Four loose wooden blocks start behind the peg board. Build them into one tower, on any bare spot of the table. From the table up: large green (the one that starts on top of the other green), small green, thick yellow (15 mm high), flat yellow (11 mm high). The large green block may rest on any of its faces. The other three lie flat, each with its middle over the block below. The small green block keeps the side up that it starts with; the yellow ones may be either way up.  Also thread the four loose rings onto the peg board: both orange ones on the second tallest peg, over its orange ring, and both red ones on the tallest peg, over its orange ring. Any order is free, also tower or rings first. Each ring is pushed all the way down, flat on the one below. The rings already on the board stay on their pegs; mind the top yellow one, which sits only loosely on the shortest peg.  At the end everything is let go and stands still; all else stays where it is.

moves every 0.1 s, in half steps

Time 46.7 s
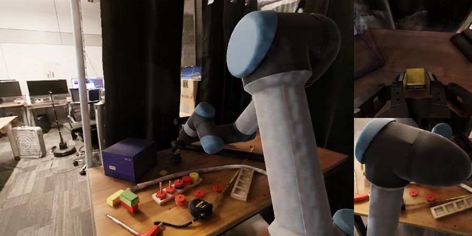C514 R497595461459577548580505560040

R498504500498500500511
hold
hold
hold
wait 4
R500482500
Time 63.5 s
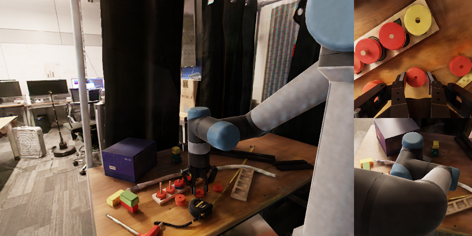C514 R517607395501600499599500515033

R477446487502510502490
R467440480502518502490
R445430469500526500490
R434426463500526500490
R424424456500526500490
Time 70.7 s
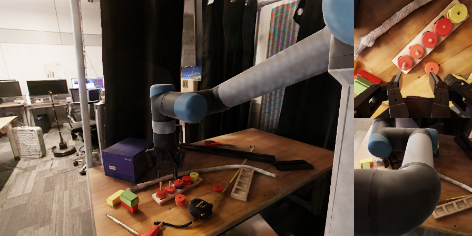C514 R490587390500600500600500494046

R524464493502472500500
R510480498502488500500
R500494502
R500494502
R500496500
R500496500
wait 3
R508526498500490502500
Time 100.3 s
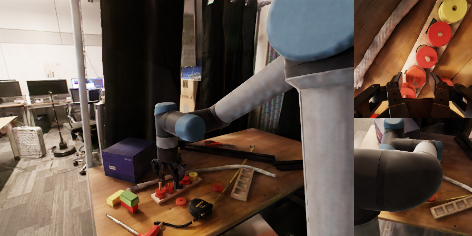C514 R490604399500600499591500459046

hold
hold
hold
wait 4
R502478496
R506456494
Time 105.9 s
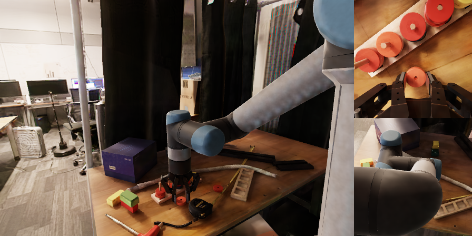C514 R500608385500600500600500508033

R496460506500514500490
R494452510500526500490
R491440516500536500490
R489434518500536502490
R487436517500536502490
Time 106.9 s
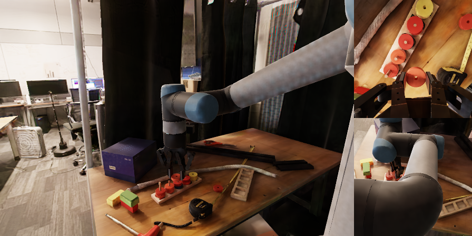C514 R497588390500600500593500463033

hold
hold
hold
hold
R483516521
R457550556
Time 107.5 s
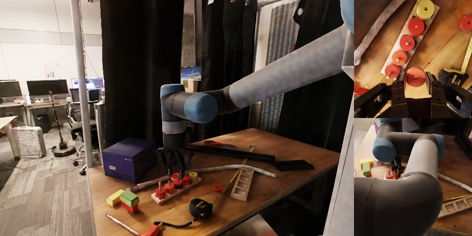C514 R495589392500600500593500463033

R447566568
R464544544
R487514511
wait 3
R498502500
R498506500
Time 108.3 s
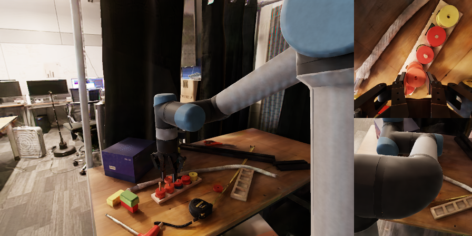C514 R490596399500600500593500463033

R500508500
R500508498
R502506498
R502506498
R502506498
R502508496
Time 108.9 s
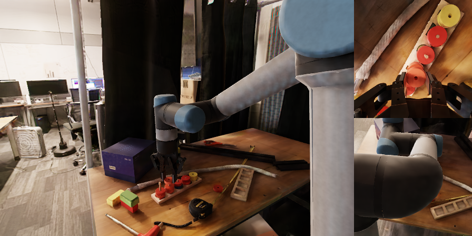C514 R490597399500600500593500463033

R502508498
R502506500
R502506500
R500506500
R500506500
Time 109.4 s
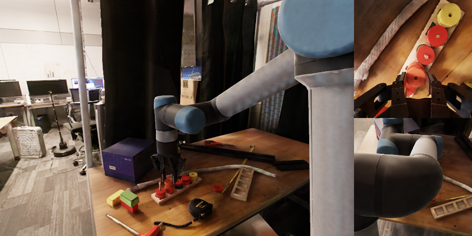C514 R490598399500600500593500463033

R500506500
R500506500
R502506500
R500500500
hold
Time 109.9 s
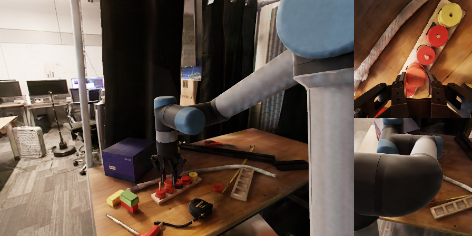C514 R490598399500600500593500463033

hold
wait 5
R500508500
R500516500
R500516500
R500510500
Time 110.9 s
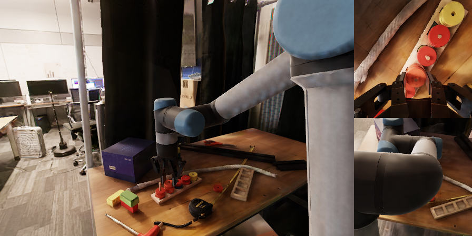C514 R490600399500600500593500463033

R502506500
R502506500
R502504498500500500514
R500504500500500500513
R500504500500500500513
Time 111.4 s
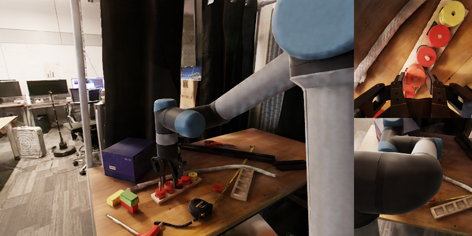C514 R490601399500600500593500463041

R500502500500500500509
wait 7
R502494500
R502488500
R506484500500484500500
R510482502500466500500
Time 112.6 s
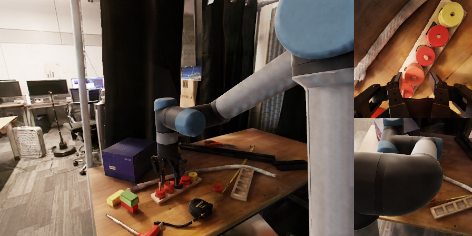C514 R491599399500600500595500468046

R516478505500454500500
R520476505500454500500
R524474505500454500500
R526474503500454500500
R528476503500454500500
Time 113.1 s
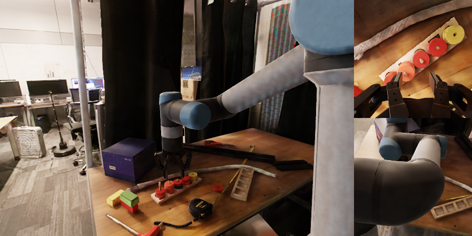C514 R495594400500600500600500505046

R528478503500454500500
R524482503500454500500
R522484501500454500500
R518488501500454500500
R516490501500454500500
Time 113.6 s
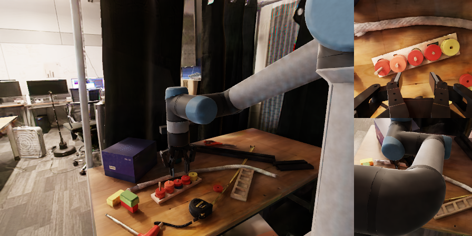C514 R500591400500600500591500541046

R508496500500472500500
R504498500500488500500
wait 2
R508502502
R524510507500494500500
R545518514500486500500
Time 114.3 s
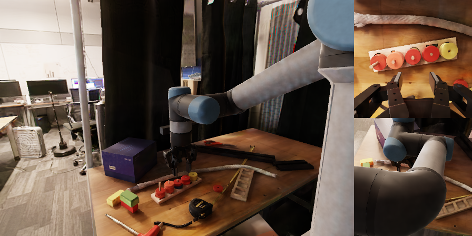C514 R503591401500600500586500550046

R565528517500478500500
R581534518500474500500
R591540514500470500500
R596540510500468500500
R594540504500468500500
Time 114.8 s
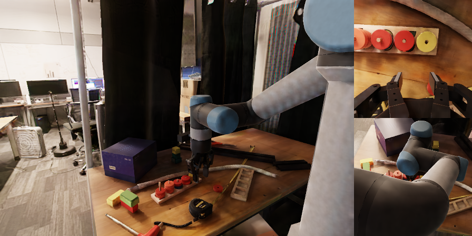C514 R522600404500600500573500568046

R586536500500472500500
R574532497500474500500
R556524497500480500500
R536516498500486500500
R516506499
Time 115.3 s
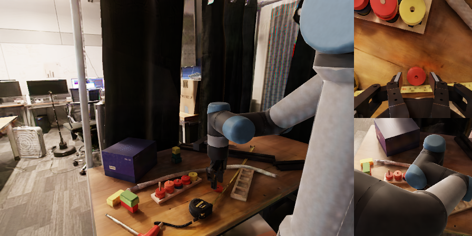C514 R536606403500600500561500579046

R504502500
hold
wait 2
R500510500500492500500
R500520500500484500500
R500522500500486500500
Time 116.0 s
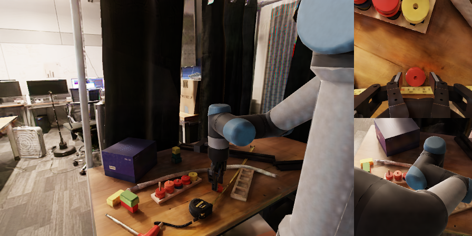C514 R536608403500600500556500583046

R500516500
R500508500
R500504498
hold
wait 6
R500498500500500500495
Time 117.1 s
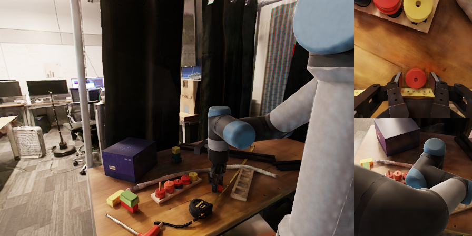C514 R536609403500600500555500583046

R500498500500500500495
R500498500500500500460
R498498502500500500460
R498498502500500500460
R500496500500500500467
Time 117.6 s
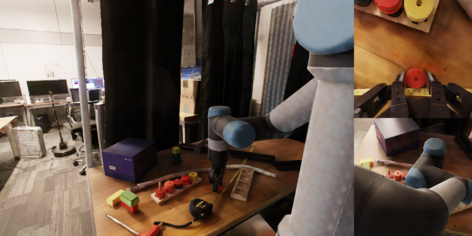C514 R536609403500600500555500584033

R500496502500500500467
R500496502500500500467
hold
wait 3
R496486500
R492474498
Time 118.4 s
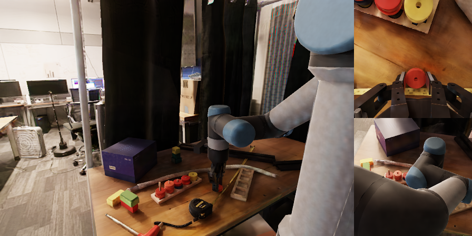C514 R536607403500600499555500584033

R478458497500486500490
R468452495502472500490
R452444492502462500490
R442440489502460500490
R433440487500460500490
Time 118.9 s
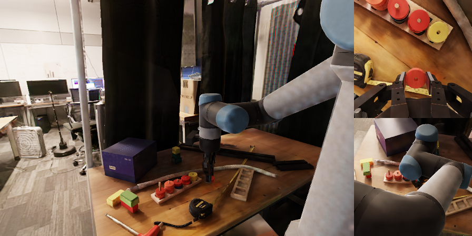C514 R526596401500600500534500594033

R431440487500460500490
R437450487500460500490
R444458489500460500490
R456470492500460500490
R464474492500460500490
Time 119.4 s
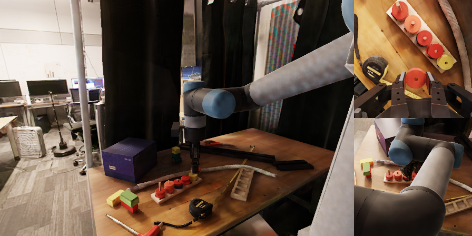C514 R513586399500600500504500600033

R480486495500474500490
R492494498500490500490
hold
hold
R462508498
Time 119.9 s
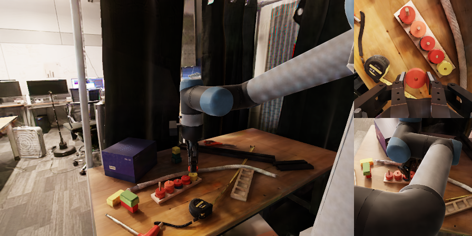C514 R511585398500600500496500600033

R380528488
R305552469
R316554459
R399532473
R472508491
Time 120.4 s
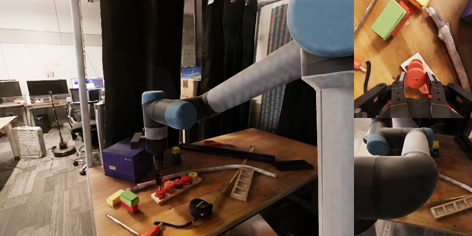C514 R481593393500600500496500600033

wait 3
R500500500
R500504500
R500506500
R500508500
R502508498
R504508498
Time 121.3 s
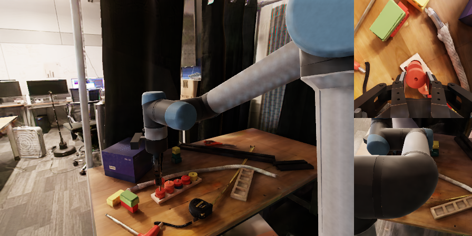C514 R481593393500600500496500600033

R502508496
R502508496
R502508498
R504510498
R502510500
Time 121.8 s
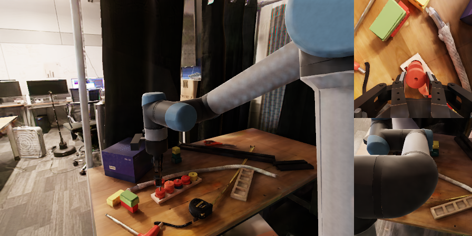C514 R481594393500600500496500600033

R502510498
R502508500
R502506498
R502508500
R502508500
R500500500
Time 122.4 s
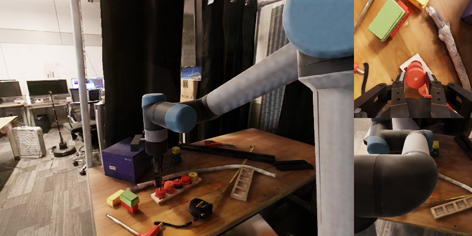C514 R481595393500600500496500600033

R500500500
hold
hold
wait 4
R500512500
R500522500
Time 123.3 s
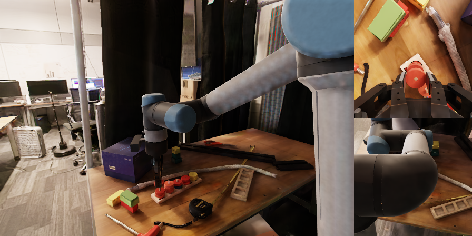C514 R481596393500600500496500600033

R500526500
R502524500
R502518498
R502516498
R500510500
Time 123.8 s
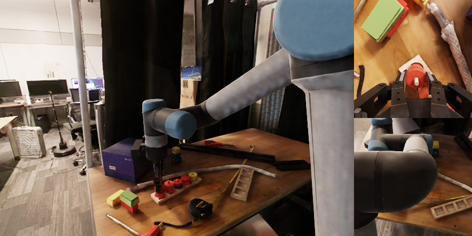C514 R481600393500600500496500600033

R500506500
R500502500500500500514
R500502500500500500513
R500500500500500500513
R502500498500500500509
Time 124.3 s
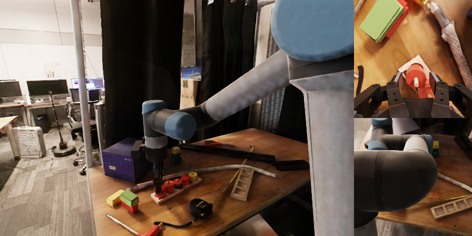C514 R481601393500600500496500600046

hold
hold
hold
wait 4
R500484500
R502468498
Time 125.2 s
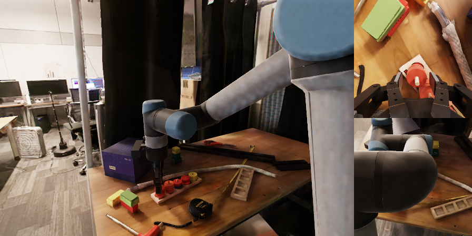C514 R481599393500600500496500600046

R506446492
R511436486
R519420473
R526414461
R534412450
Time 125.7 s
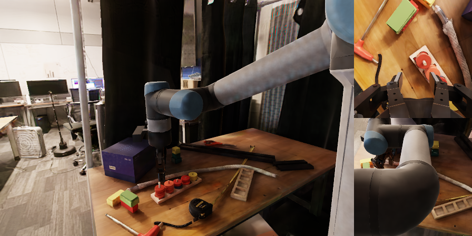C514 R486584387500600500496500600046

R539418446
R536430448
R534444452
R526460459
R524468465
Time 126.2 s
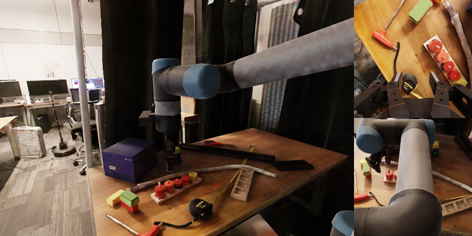C514 R493570377500600500496500600046

R513484481
R506494490
R500502498
R500504498
hold
hold
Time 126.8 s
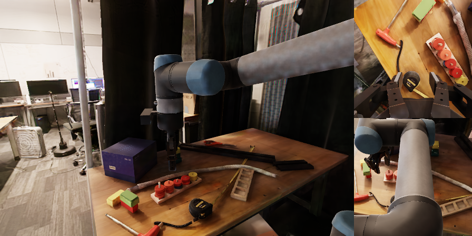C514 R495568375500600500496500600046

hold
hold
hold
hold
hold
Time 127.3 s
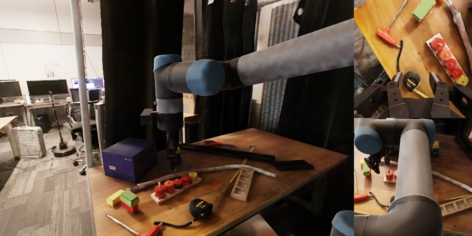C514 R495568375500600500496500600046

hold
hold
hold
hold
hold
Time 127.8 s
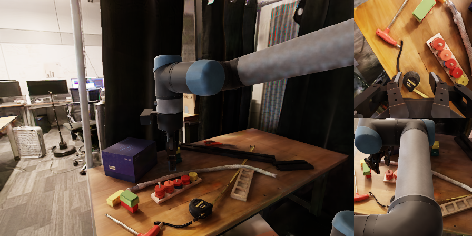C514 R495568375500600500496500600046

done
